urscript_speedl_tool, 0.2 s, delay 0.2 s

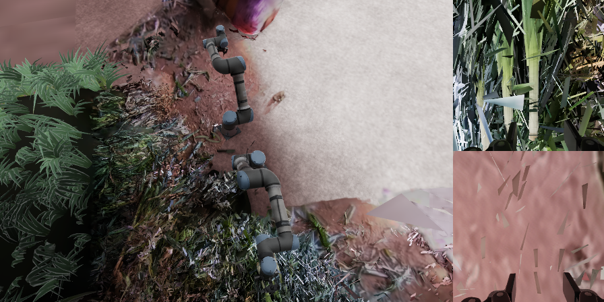R -55 1842 1817, 0 100 -1, -100 0 2, 51. L 228 1574 -152, 7 96 -27, -97 0 -23, 51. Camera 1993, 0 92 39, 100 0 0

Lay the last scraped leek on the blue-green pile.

halt
